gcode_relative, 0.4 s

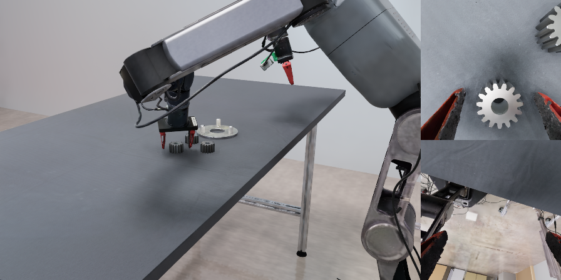R 145 -280 165, -35 2 -94, 25 -96 -11, 94. L 360 142 19, 21 -28 -94, -78 -62 1, 69. Camera -253 1179 437, 42 -85 -32, -90 -44 1

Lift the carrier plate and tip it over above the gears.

T2 G91 G1 X1.1 Y-1.1 Z11.7 A0.0 B0.0 C0.0 S70.5
